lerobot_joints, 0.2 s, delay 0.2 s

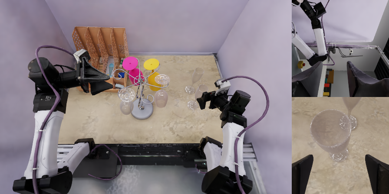R joints -26 44 32 -21 -38 -20, 263 -324 178, 86 27 -44, 29 -96 -2, 89. L joints 4 54 65 -9 81 -95, 175 141 454, 23 -97 0, 5 1 100, 40. Camera -112 11 856, 48 -1 -87, -1 -100 0
{"right_j1.pos": -26.1, "right_j2.pos": 43.6, "right_j3.pos": 32.2, "right_j4.pos": -21.5, "right_j5.pos": -38.4, "right_j6.pos": -20.4, "right_grip.pos": 100, "left_j1.pos": 4.2, "left_j2.pos": 54.1, "left_j3.pos": 64.7, "left_j4.pos": -8.6, "left_j5.pos": 80.7, "left_j6.pos": -94.7, "left_grip.pos": 44}

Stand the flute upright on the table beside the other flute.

{"right_j1.pos": -33.3, "right_j2.pos": 39.2, "right_j3.pos": 43.9, "right_j4.pos": -42.4, "right_j5.pos": -46.2, "right_j6.pos": -28.6, "right_grip.pos": 100, "left_j1.pos": 4.2, "left_j2.pos": 54.1, "left_j3.pos": 64.7, "left_j4.pos": -8.6, "left_j5.pos": 80.7, "left_j6.pos": -94.7, "left_grip.pos": 45}
